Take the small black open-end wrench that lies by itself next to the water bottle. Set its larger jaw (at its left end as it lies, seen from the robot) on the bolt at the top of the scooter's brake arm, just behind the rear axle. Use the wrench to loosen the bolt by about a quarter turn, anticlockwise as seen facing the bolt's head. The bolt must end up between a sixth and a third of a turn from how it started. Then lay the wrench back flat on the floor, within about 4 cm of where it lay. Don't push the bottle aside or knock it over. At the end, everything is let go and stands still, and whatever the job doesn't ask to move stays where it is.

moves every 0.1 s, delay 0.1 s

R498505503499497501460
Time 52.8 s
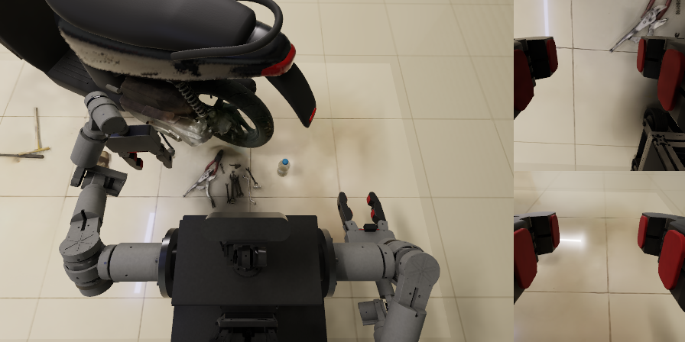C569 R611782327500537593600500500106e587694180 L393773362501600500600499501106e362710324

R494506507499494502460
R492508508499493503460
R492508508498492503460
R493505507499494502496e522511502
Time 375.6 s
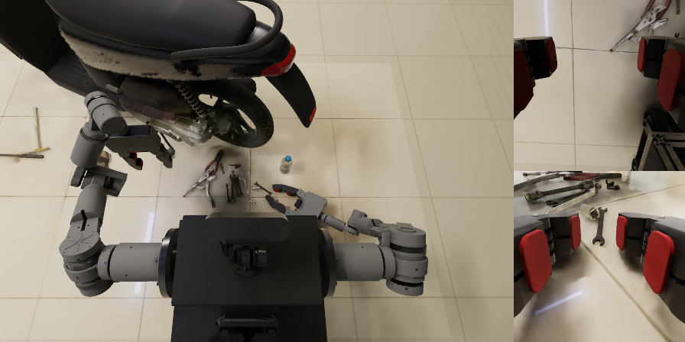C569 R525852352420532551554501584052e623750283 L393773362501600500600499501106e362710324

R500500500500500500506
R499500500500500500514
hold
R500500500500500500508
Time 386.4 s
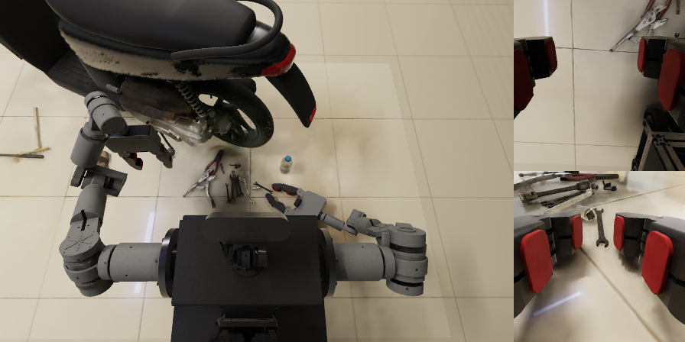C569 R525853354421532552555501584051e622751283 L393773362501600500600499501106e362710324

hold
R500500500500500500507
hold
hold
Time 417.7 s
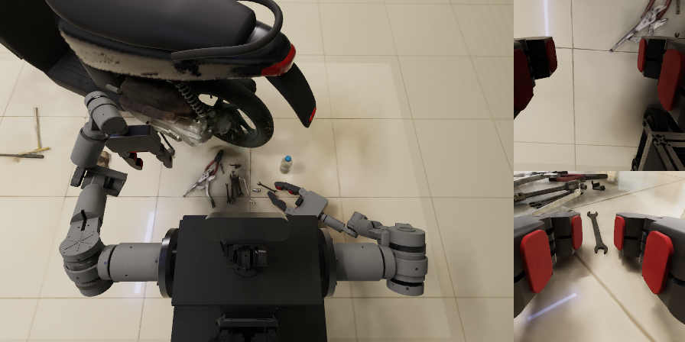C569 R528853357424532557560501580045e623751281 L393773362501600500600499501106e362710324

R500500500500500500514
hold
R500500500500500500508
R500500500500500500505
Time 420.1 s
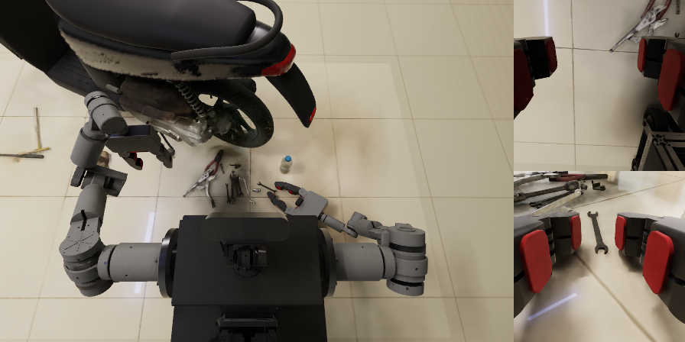C569 R528853356424532556560501580044e623751281 L393773362501600500600499501106e362710324

R501500500500500500515
hold
R500500500500500500505
R500500500500500500508
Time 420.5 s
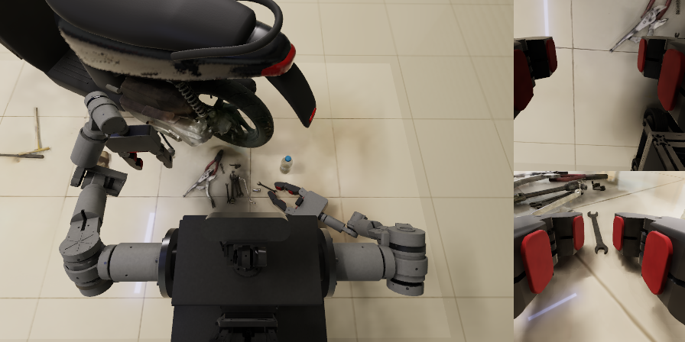C569 R528852356424532556560501580051e623751281 L393773362501600500600499501106e362710324

hold
R500500500500500500511
hold
hold
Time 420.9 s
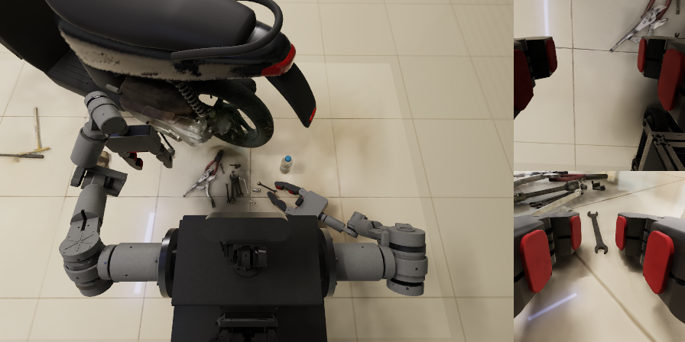C569 R528853356424532556560501580043e623751281 L393773362501600500600499501106e362710324

R500500500500500500515
hold
hold
R500500500500500500516
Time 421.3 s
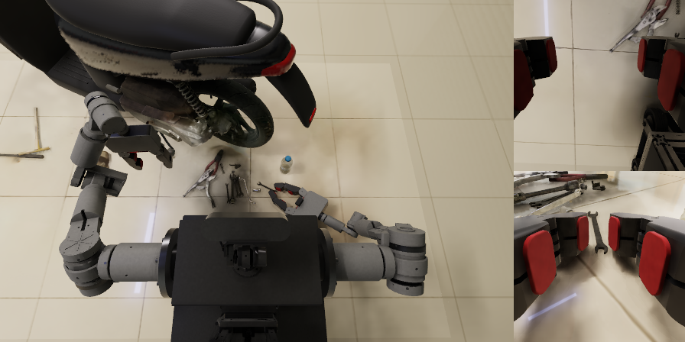C569 R528853356424532556560501580046e623751281 L393773362501600500600499501106e362710324

hold
R500500500500500500506
R500500501500500500511
hold
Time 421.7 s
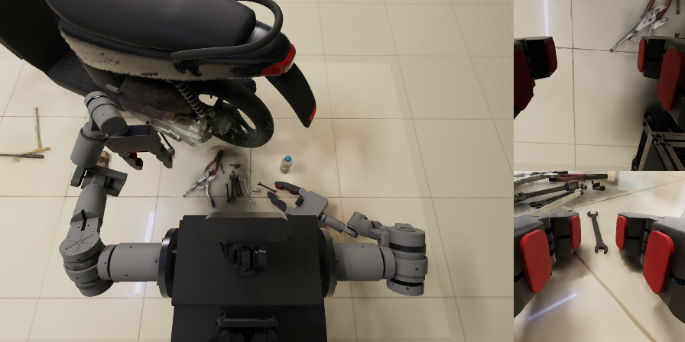C569 R528853356424532556560501580047e623751281 L393773362501600500600499501106e362710324

R500500500500500500511
hold
R502500500500500500507
R503500499500500500520
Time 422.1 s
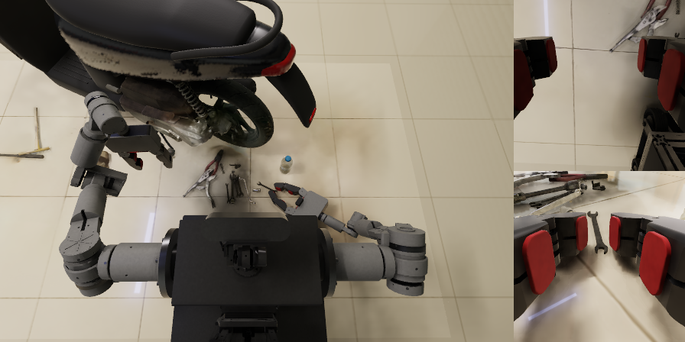C569 R528853356424532556560501580048e623751281 L393773362501600500600499501106e362710324

R503500499
R503500499500499500510
R503500500
R502499500
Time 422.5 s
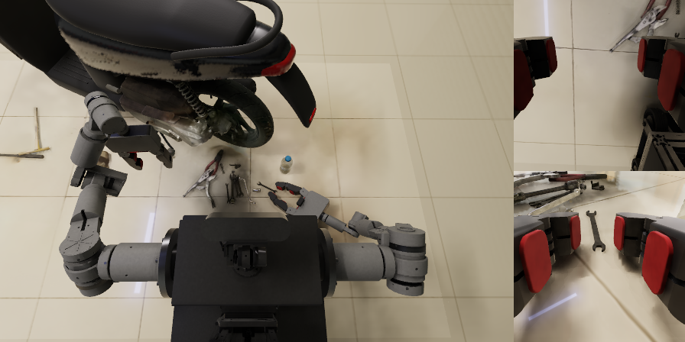C569 R529852356423531556559501580051e623751281 L393773362501600500600499501106e362710324

R502499499500499500511
R503500499
R503500499501500500512
R503500498
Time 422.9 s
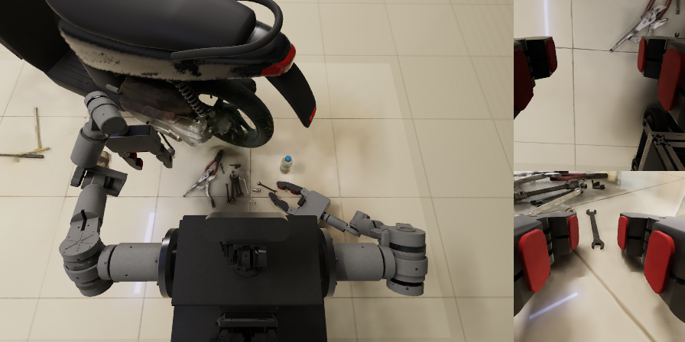C569 R531852356423532556559501581059e623751281 L393773362501600500600499501106e362710324

R502500499
R500501500500499500514
R500502500500499500495
R499502499501500500510
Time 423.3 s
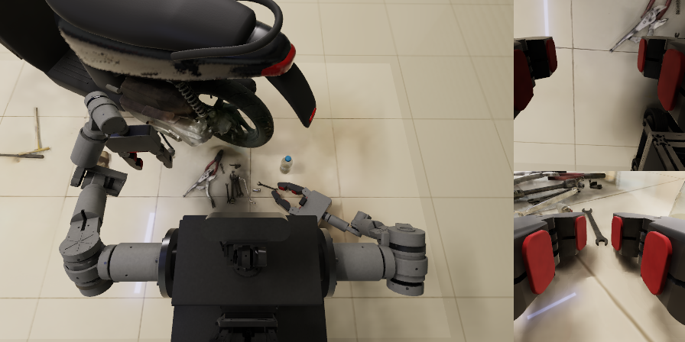C569 R532853357423531556559500581050e623752281 L393773362501600500600499501106e362710324

R499502499
hold
hold
hold
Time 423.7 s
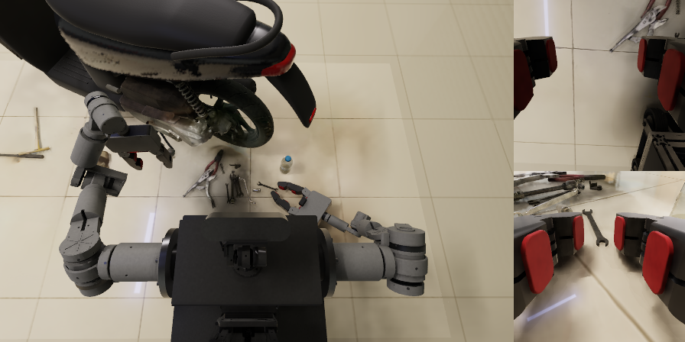C569 R532853357423530556559500581051e620753280 L393773362501600500600499501106e362710324

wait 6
R499501500
R498501501
R498501501
R500500500
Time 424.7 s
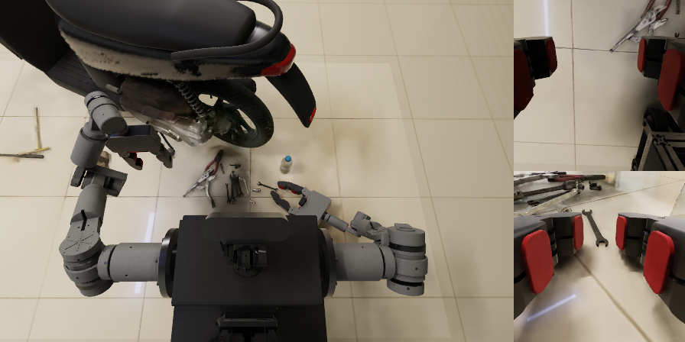C569 R532853357423530556559501581051e620753280 L393773362501600500600499501106e362710324

R500500500
R503499501
hold
R501501500500501500508
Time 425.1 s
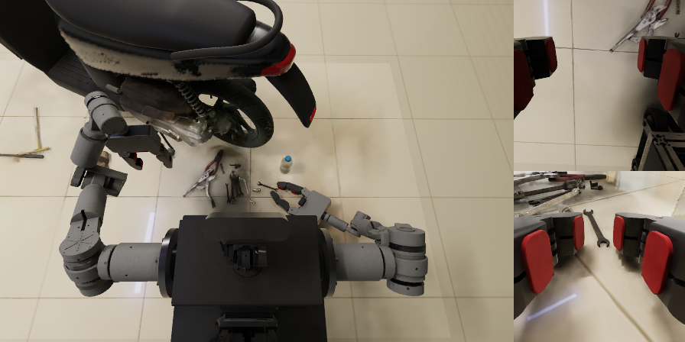C569 R531853357423531556559501581052e621752281 L393773362501600500600499501106e362710324

hold
hold
R499500500500500500513
hold
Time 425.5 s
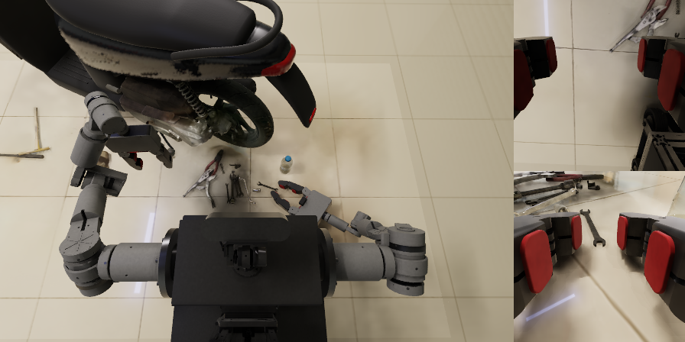C569 R532853357424531557560500580048e621752280 L393773362501600500600499501106e362710324

R500500500500500500511
hold
R500500500500500500506
hold
